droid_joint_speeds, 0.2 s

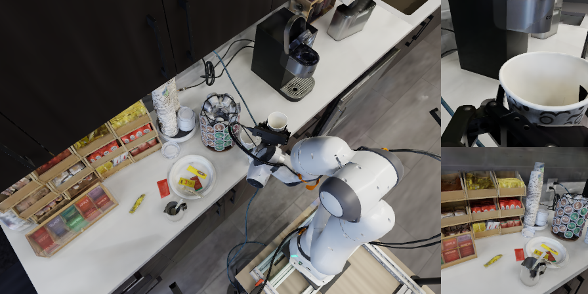R joints 33 -4 -40 -156 -119 114 -26, 463 -234 230, 48 -86 -20, -87 -49 2, 80. Camera 100 388 1344, 34 -28 -90, -63 -77 0

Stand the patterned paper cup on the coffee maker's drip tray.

[-0.18, 0.22, -0.19, 0.17, -0.34, 0.25, 0.21, 0.09]
